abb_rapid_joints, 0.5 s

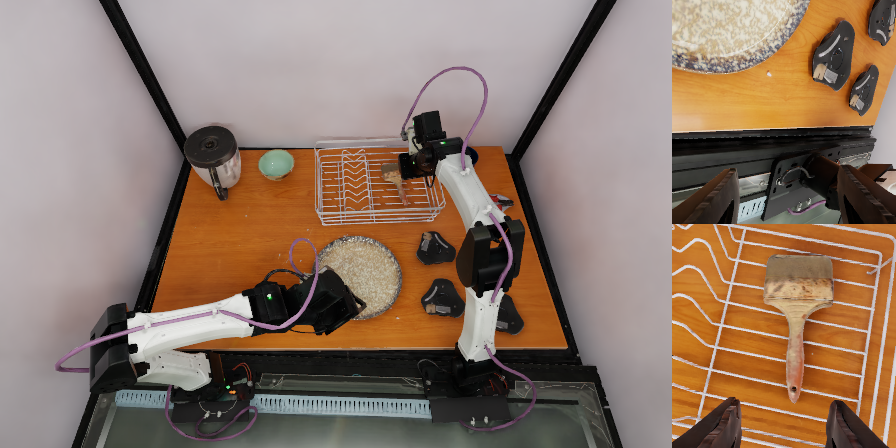R joints 9 116 112 -52 0 1, 514 -210 196, 55 11 -83, 18 -98 -1, 36. L joints -71 74 56 -29 0 -90, 121 -39 171, 22 -63 -74, 25 -70 67, 45. Camera -155 -12 967, 54 1 -84, -1 -100 -2
T_ROB_R: MoveAbsJ [9.2,116.5,112.3,-51.6,0.0,0.6], vmax, fine, tool0;
T_ROB_R: g_MoveTo 35.5;
T_ROB_L: MoveAbsJ [-71.2,74.3,55.9,-29.4,0.0,-90.0], vmax, fine, tool0;
T_ROB_L: g_MoveTo 45.5;

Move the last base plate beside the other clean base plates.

Stop;
